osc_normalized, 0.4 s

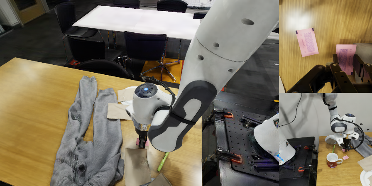R 514 85 36, 0 -1 -100, -12 99 -1, 33. Camera 453 402 696, 17 -67 -72, -97 -25 1

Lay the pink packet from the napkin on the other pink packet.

[-0.030, -0.251, -0.052, -0.007, 0.009, 0.124, 1.00]
